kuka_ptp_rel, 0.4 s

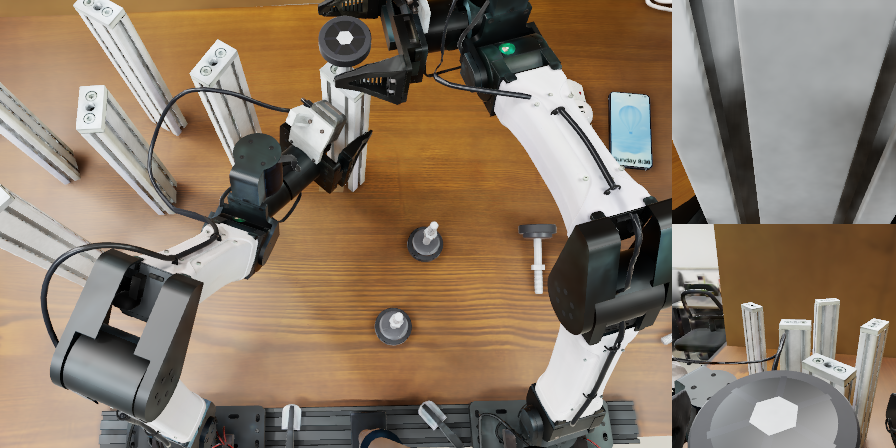R joints 15 115 101 8 -85 -4, 415 33 373, -17 99 0, 98 17 -2, 94. L joints -21 100 42 46 22 4, 418 17 179, 71 -68 -19, -69 -72 1, 61. Camera 28 32 911, 31 1 -95, -2 -100 -2

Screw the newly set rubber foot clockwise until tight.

R: PTP_REL {A1 0.03, A2 0.22, A3 0.92, A4 -2.04, A5 0.05, A6 -1.53}
R: GRIP(93.6)
L: GRIP(43.9)
